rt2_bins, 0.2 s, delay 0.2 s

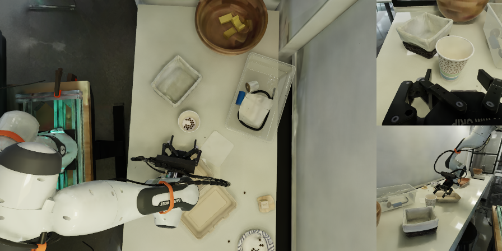R 517 22 107, 21 84 -51, 97 -24 0, 88. Camera 528 -14 1133, 1 8 -100, 100 -6 0

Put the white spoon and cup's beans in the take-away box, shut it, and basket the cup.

0 128 128 128 128 128 128 1
